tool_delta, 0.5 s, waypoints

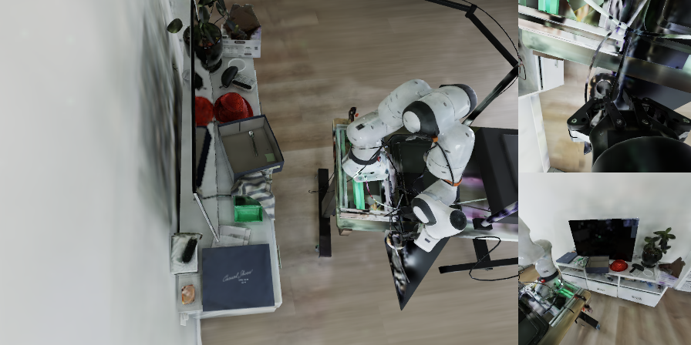R 655 1414 409, -9 99 12, 98 7 19, 37. Camera 1783, 1 89 46, 100 -1 0

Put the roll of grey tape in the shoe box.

R501501534500501500499
